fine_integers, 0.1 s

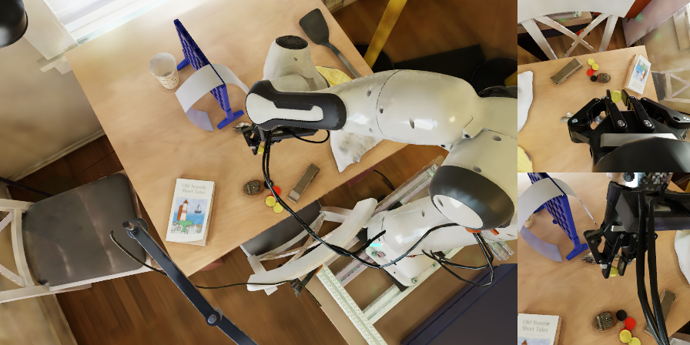R 408 180 210, -21 40 -89, 37 88 30, 30. Camera 161 366 1236, 19 -13 -97, -60 -80 -1
40839,18020,20968,-4833,-27619,-5269,3047

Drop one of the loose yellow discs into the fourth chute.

46903,17245,24157,-6862,-25248,-7349,0
